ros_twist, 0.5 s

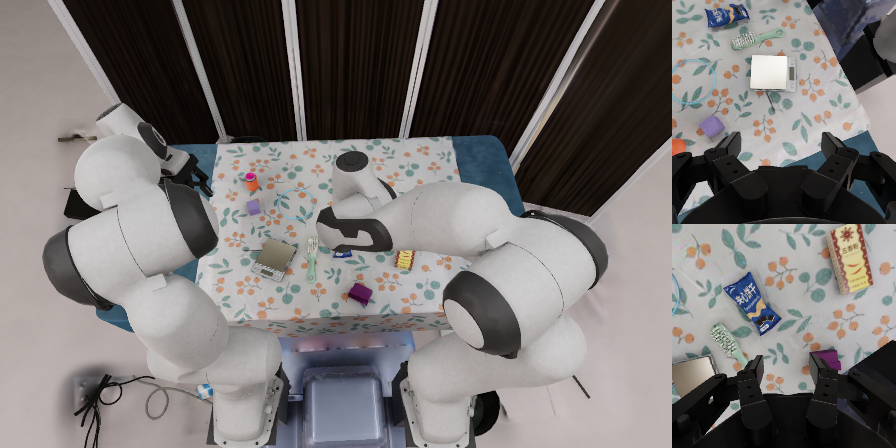R 361 -20 184, 1 -1 -100, -55 -84 1, 49. L 425 395 238, -15 -38 -91, -94 35 1, 85. Camera -185 10 1137, 53 1 -85, 1 -100 0

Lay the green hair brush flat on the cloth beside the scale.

right_twist: {linear: {x: 0.034, y: 0.158, z: -0.117}, angular: {x: 0.02, y: -0.01, z: 0.77}}
right_gripper: {position: 0.049}
left_twist: {linear: {x: -0.001, y: 0.000, z: 0.000}, angular: {x: 0.00, y: -0.01, z: -0.01}}
left_gripper: {position: 0.085}
